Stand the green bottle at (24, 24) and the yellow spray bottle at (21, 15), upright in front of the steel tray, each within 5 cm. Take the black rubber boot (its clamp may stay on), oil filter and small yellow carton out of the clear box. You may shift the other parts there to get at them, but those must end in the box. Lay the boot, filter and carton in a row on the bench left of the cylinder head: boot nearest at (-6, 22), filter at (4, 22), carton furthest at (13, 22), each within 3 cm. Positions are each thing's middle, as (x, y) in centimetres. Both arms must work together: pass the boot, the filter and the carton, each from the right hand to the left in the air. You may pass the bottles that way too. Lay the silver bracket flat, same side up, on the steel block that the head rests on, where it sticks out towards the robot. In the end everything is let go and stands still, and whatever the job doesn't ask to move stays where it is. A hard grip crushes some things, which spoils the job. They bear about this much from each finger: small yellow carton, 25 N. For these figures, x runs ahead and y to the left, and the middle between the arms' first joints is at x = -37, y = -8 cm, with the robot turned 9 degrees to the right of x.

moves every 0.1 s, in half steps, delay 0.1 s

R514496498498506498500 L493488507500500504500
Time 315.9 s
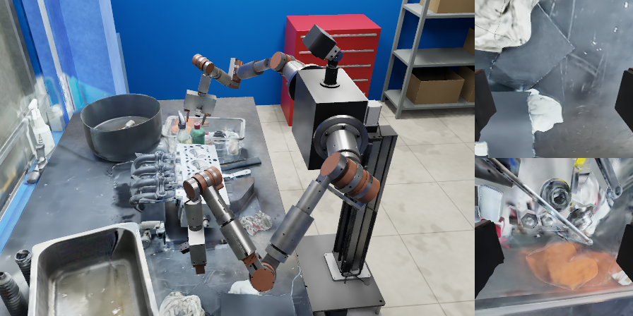C534 R447746687472596496405472488072e495718746 L472744461503600500487501599072e518721429

R524492501499514494500 L484472516499500510500
R551482491495526489500 L470446533498498520500e475454489
R576472484494538485500e479484488 L461424548497498530500e465436490
R589468473492546483500e472482477 L454406557494500536500
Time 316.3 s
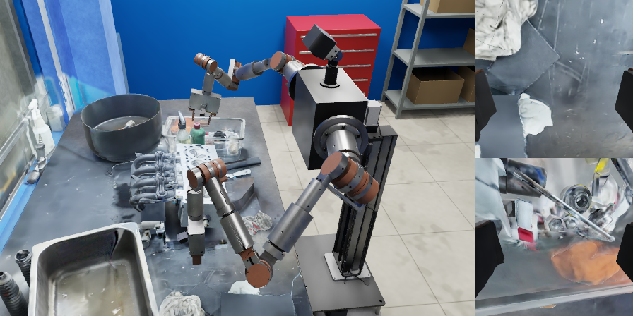C534 R457744685479598497402479504072e493717743 L468736467493600499486500599072e514715429

R598464470490550481500 L446398571494500538500
R590470451490548485472 L447406583496502538500e446426530
R580472448493546489472e475282560 L448414589498504536500e453422527
R582476434495552489492e462324500 L452426591497508532482
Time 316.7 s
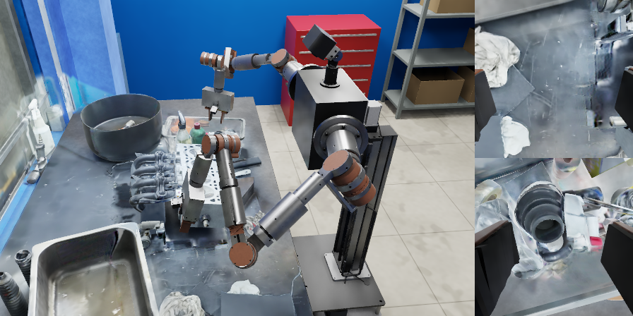C534 R476738675490599494408493538049e486701744 L457717482467594494485501599072e503703436

R574482415495554493500e446382442 L455436602499512530482
R545492400498538502500 L457450614501516526500
R532504389498532504500 L459460620501518524500
R533522385496530502500 L462472627499520524500
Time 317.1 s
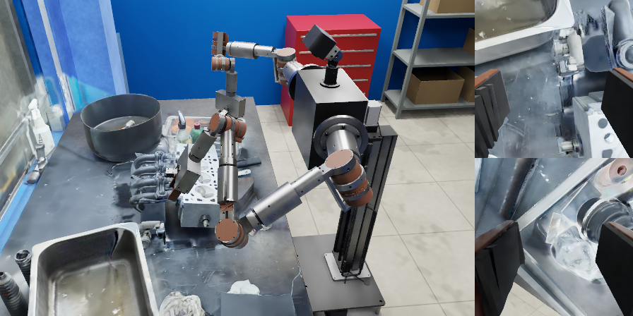C534 R491735655492599493428499569045e475679731 L447706504448585498494499600055e494695449

R528532386496528502500 L466478631502522522500
R526550394498524504500 L470484631504526521500
R523566402498524504500 L473488634504528519500e492534592
R519570420498520502500 L479492635504530519500e500550595
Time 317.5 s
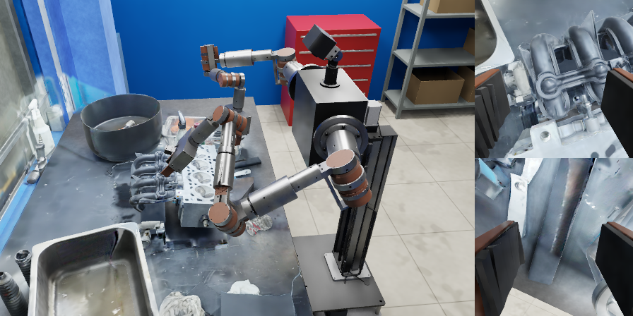C534 R497744632488599493445499583045e467686703 L439703532435575509513499599055e490695463

R515568435498516502500 L487496639508532519500
R509550459498512502500 L492500634510534519500
R505534476 L496502634510536519500e516550560
R499518488 L502506633510538517500e524562561
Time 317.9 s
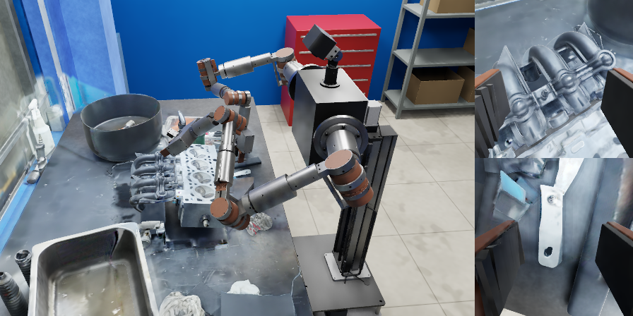C534 R500756620486599493454500589045e468695689 L436703562430564531538497592055e491704478

R498504496 L511508636514542516500
L514510634514546518500
R496500500 L516514632514548518500e527548533
R494500499e496486502 L520516631516548516500e526546539
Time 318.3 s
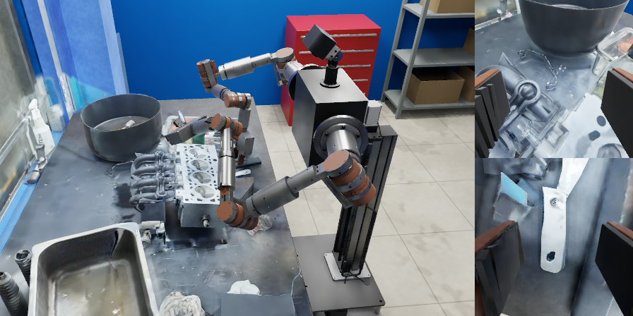C534 R500757619486599493454500589045e468696688 L437706592438551560568496573055e495714486

R494500499e496484502 L522516633518548516500
R496500502 L518514615514542516500
L515512600511536511500
L511504570507524509500e500490534
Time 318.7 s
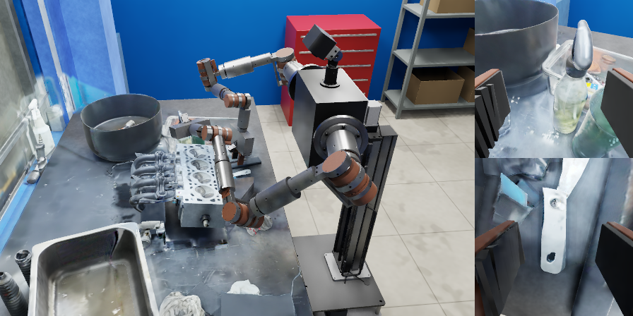C534 R500758619486599493454500589045e468695688 L442711619460536584590498544055e498719492

L506498541505514507500e505498529
L504494523504506502500
Re496486498 L499492506
Re498488498 L500490502
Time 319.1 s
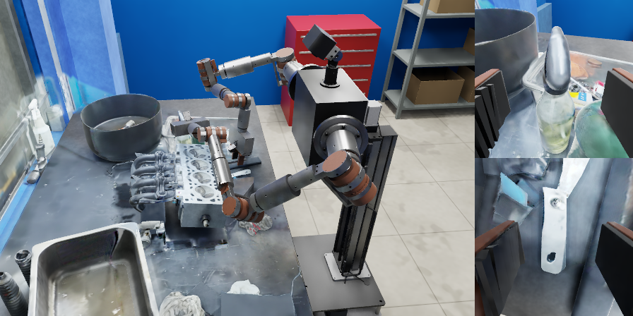C534 R500758619486599493454500589045e468695688 L443713627467533588594500535055e498718497

L500490502
L500492502
L500492502
L500494502
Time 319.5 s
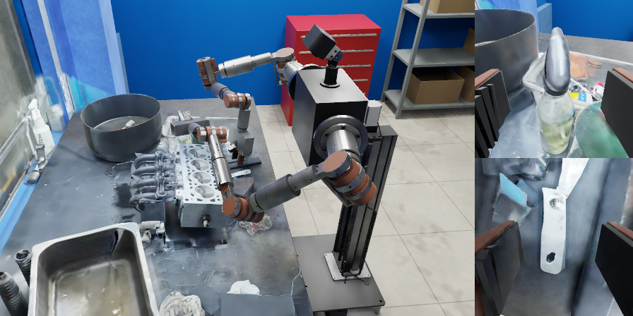C534 R500758619485599493454500589045e468693688 L443712627467533588594500535055e498718497

L500496502
hold
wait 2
R498510498 L497502512
R498520496 L494504521
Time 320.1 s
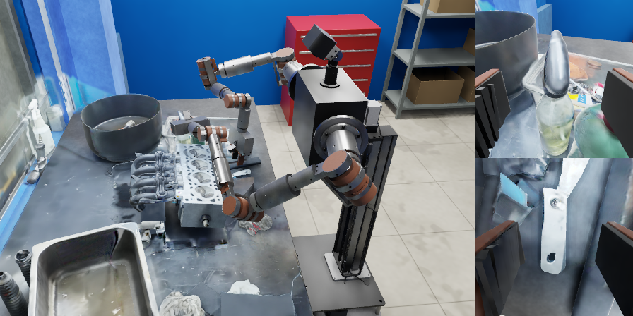C534 R500758619485599493454500589045e468694689 L443712628467532588594500535055e498717498

R496538496 L488510541
R496554496500502500500 L482514558
R498552498 L484514559
R496546498 L484512553
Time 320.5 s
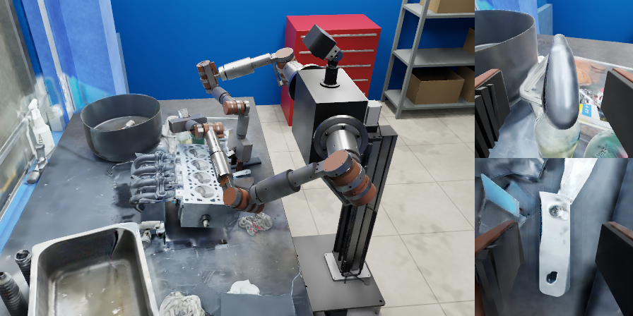C534 R498767618485599493456500590045e469698689 L439714637466532588593500536055e499714506

R496536498 L488510541
R498528498 L493508531
R500520500 L494506519
R500510500 L497502512
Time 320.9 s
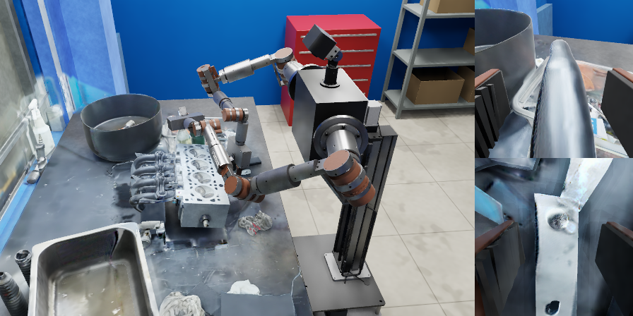C534 R498774617485599493456500590045e470702690 L436717645466532588593500536055e499710514

R500506500500500500460 L499502506500500500460
R500502500500500500460 L500500502500500500460
R500500500500500500472 L500500500500500500467
R500500500500500500472 L500500500500500500472
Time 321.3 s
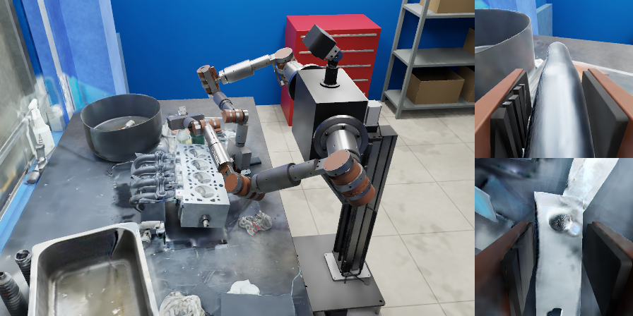C534 R497775617485599493456500590029e470703690 L436717646466532588593500536028e500709515

R500500500500500500472 L500500500500500500472
L500500500500500500472
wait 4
R502492500 L500490500
R502484500 L500480500
R502460500 L494446499
